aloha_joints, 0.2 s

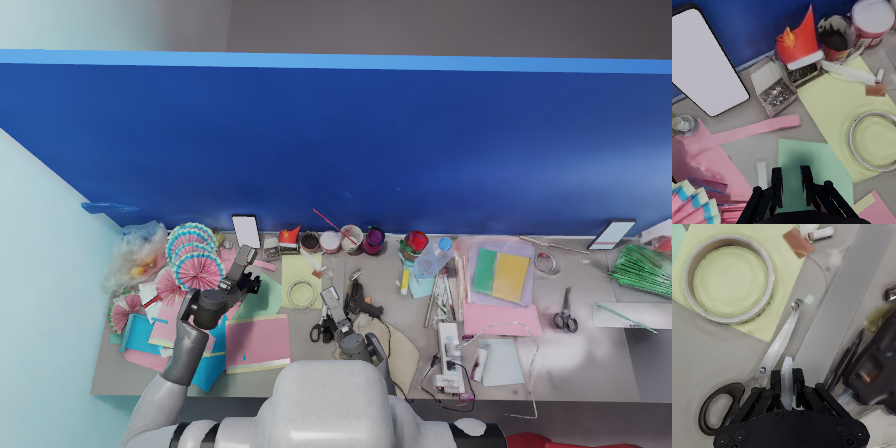R joints -19 1 -33 -105 -2 55 -8, 310 6 18, 50 25 -83, 45 -89 0, 11. L joints 9 39 8 -116 -35 62 -3, 405 232 112, 53 -24 -81, -41 -91 0, 18. Camera 78 5 1322, 38 -1 -93, 0 -100 1
[0.154, 0.683, 0.132, -2.021, -0.613, 1.074, -0.054, 0.25, -0.333, 0.026, -0.572, -1.838, -0.040, 0.952, -0.140, 0.16]

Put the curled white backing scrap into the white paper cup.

[0.154, 0.683, 0.132, -2.021, -0.613, 1.074, -0.054, 0.26, -0.333, 0.025, -0.576, -1.902, -0.041, 1.014, -0.142, 0.12]
